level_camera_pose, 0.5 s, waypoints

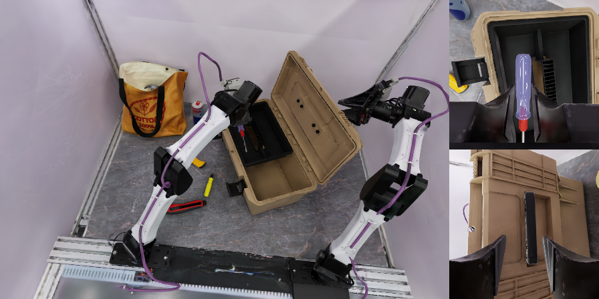R 420 623 591, -74 20 65, 31 95 6, 55. L 74 728 612, 5 73 68, 96 -21 16, 21. Camera 953, 2 84 55, 100 -3 0
R605656398426520565531595506055 L518682403505573568596479516021

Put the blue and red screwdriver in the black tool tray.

R605656398427520565532595506054 L522692406506571570596478514000
